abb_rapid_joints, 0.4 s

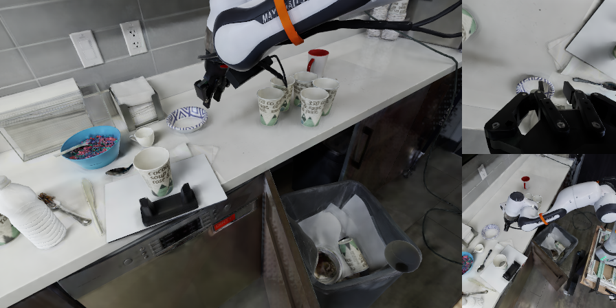R joints 17 28 2 -88 -4 139 2, 748 249 172, 36 9 -93, -31 95 -2, 40. Camera 160 519 517, 67 -36 -65, -52 -85 -7
MoveAbsJ [16.7,28.4,2.4,-88.1,-3.9,139.2,2.2], vmax, fine, tool0;
g_MoveTo 39.8;

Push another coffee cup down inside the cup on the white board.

MoveAbsJ [8.7,23.5,-0.9,-95.8,0.7,141.8,-0.7], vmax, fine, tool0;
g_MoveTo 40.1;
